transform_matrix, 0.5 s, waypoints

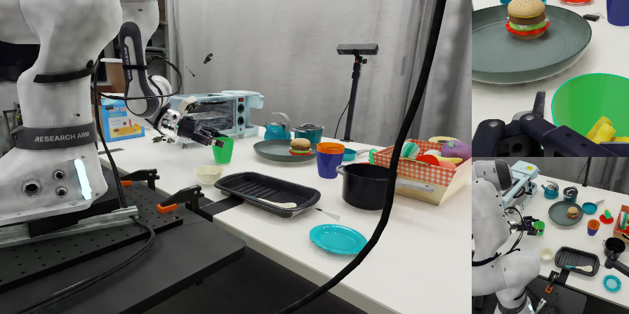R 500 111 72, 61 -73 -31, -76 -65 1, 88. Camera -133 -615 296, 66 70 -28, 73 -68 0
matrix: 0.204 -0.764 0.612 0.500 -0.234 -0.645 -0.727 0.111 0.951 0.005 -0.310 0.072; gripper: 0.088

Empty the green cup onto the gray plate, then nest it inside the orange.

matrix: 0.205 -0.764 0.612 0.498 -0.239 -0.645 -0.726 0.113 0.949 0.003 -0.315 0.070
